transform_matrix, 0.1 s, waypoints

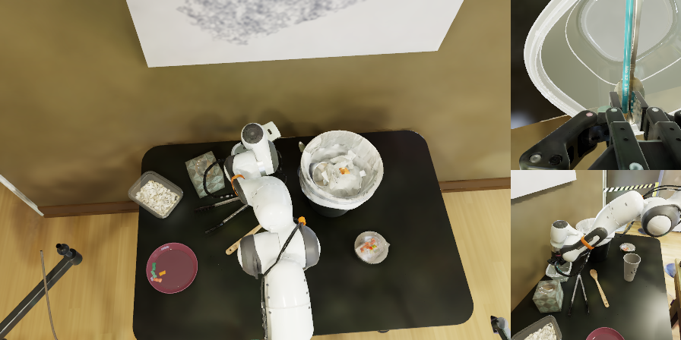R 861 84 88, 38 -7 -92, 27 96 4, 17. Camera -23 97 1602, 46 0 -89, 0 -100 0
matrix: -0.884 0.267 0.383 0.861 0.260 0.963 -0.071 0.084 -0.387 0.037 -0.921 0.088; gripper: 0.017

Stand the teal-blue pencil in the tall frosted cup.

matrix: -0.879 0.267 0.396 0.873 0.265 0.962 -0.063 0.083 -0.398 0.050 -0.916 0.080
